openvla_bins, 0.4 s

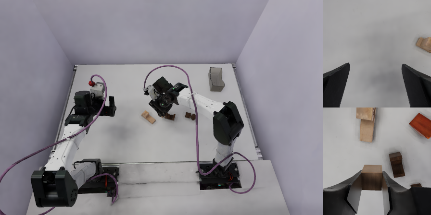R -4 26 953, -40 29 87, 54 -69 48, 30. L -285 -8 906, 20 -39 90, 98 16 -15, 91. Camera 952, 3 -51 -86

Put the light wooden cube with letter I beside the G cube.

108 138 140 127 131 134 48 128 128 128 128 128 128 255
